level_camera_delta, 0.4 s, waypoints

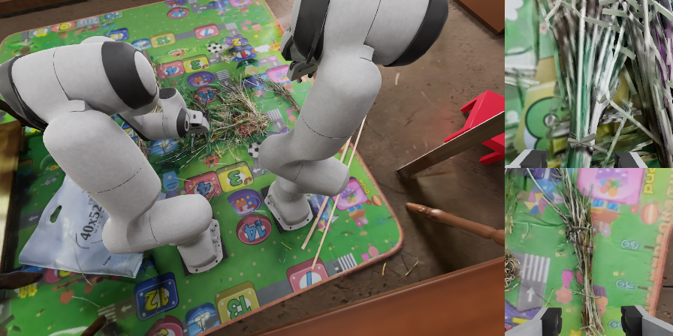R 235 671 705, -1 100 0, 86 1 51, 46. L -302 820 495, 1 100 -1, 100 -1 8, 46. Camera 860, 0 93 37, 100 0 0

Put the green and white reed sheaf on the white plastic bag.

R500500500500500500499 L499521508501500500501
